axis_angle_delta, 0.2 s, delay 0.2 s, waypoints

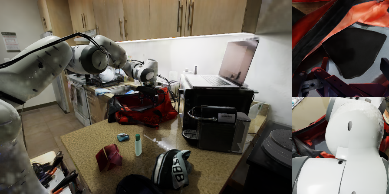R 756 210 111, 1 18 -98, -44 89 15, 88. Camera 93 -515 530, 63 70 -33, 74 -67 -2

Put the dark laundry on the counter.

position: -0.6 2.5 2.2; rotation: 0.39 0.14 -0.91 11.7; gripper: 8.8
